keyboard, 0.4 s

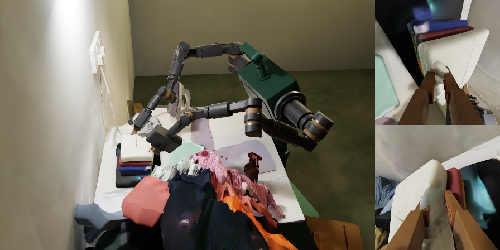R -284 1125 1543, -56 66 -50, -4 58 81, 15. L -169 1118 1421, -58 78 23, -81 -59 -4, 9. Camera 1264, 0 56 83, 100 0 0

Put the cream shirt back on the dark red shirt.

R> a2 f4 x15 L> f4 x9
